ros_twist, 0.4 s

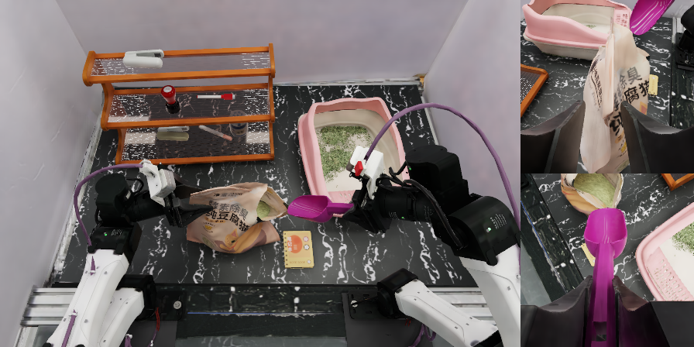R 126 -162 300, 38 71 -60, 88 -47 0, 20. L 192 141 220, 30 -95 -5, -95 -30 1, 40. Camera -166 10 934, 51 1 -86, 0 -100 -1

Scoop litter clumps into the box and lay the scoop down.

right_twist: {linear: {x: 0.000, y: 0.000, z: 0.002}, angular: {x: 0.00, y: 0.00, z: 0.00}}
right_gripper: {position: 0.000}
left_twist: {linear: {x: 0.000, y: -0.001, z: 0.002}, angular: {x: 0.01, y: -0.01, z: 0.00}}
left_gripper: {position: 0.041}
